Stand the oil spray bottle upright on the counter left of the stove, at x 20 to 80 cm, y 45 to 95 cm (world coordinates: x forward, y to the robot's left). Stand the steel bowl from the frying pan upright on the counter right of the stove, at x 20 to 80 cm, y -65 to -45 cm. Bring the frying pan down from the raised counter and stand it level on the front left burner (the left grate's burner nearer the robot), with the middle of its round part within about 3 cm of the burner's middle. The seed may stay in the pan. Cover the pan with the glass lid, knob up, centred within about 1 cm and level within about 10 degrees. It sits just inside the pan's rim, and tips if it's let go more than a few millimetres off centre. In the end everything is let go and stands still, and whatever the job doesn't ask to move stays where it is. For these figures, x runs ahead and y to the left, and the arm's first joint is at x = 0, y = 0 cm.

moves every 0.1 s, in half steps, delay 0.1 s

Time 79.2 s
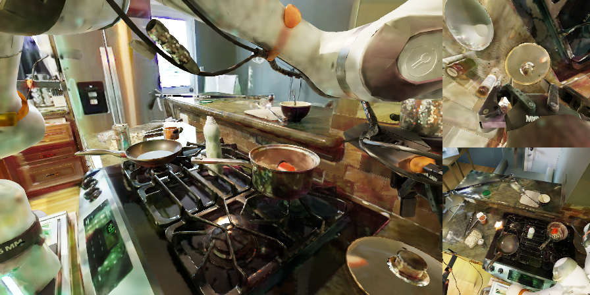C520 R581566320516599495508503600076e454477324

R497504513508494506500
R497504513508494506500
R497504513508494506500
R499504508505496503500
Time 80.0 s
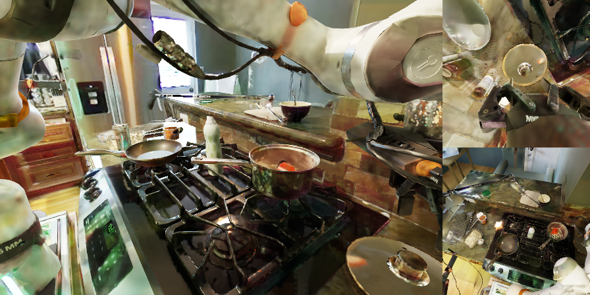C520 R581567322514599499506500600076e455479324

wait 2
R501514502
R505530503
R511558507500500500493
R516580507499500498493
R524590507499500496495
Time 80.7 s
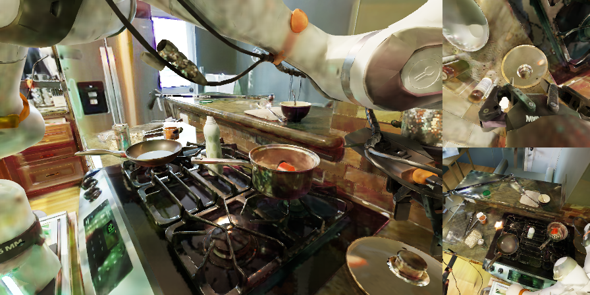C520 R581572323512599500505499600069e456481324

R527592504
R528590500498502494500
R526560497498502494460
R522532495498502494460
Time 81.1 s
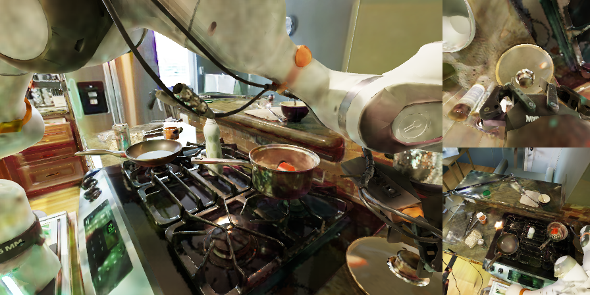C520 R582586324511599501505498600066e460486324

R519508495495502494460
R516496495495502494460
R513494494495500494460
R513496494495500494460
